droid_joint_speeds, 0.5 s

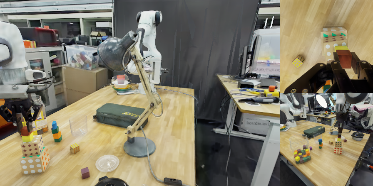R joints 11 1 7 -153 1 155 -22, 399 127 177, 0 0 -100, -60 80 0, 25. Camera 145 -471 479, 83 46 -31, 49 -87 2

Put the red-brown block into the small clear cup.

[-0.03, 0.02, 0.00, 0.24, -0.01, -0.22, -0.02, 1.00]
